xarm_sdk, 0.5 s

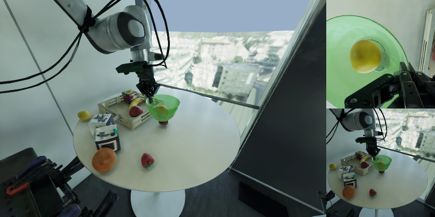R 607 -44 141, -1 -18 -98, -3 98 -18, 4. Camera 240 -365 377, 72 48 -50, 57 -82 3
arm.set_servo_cartesian([606.7, -43.9, 141.5, -169.6, -0.7, -178.3])
arm.set_gripper_position(40)

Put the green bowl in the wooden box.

arm.set_servo_cartesian([650.1, 15.9, 150.5, -169.2, 0.2, -179.1])
arm.set_gripper_position(1)
